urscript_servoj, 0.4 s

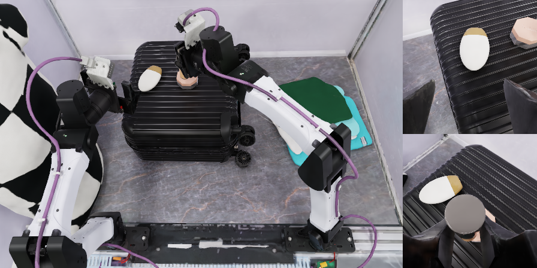R joints 43 112 115 -20 1 1, 425 92 345, 70 65 -29, 67 -74 -1, 29. L joints 2 59 54 -8 21 5, 355 257 306, 91 -34 -23, -35 -94 1, 86. Camera -171 5 969, 49 4 -87, 1 -100 -4
servoj([0.7454, 1.9501, 2.0047, -0.3534, 0.0133, 0.0125]) # right
rq_move(168) # right
servoj([0.0273, 1.0372, 0.9402, -0.1476, 0.3674, 0.0870]) # left
rq_move(1) # left

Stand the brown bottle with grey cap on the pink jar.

servoj([0.7166, 2.0532, 2.1248, -0.4098, 0.0048, 0.0000]) # right
rq_move(255) # right
rq_move(0) # left
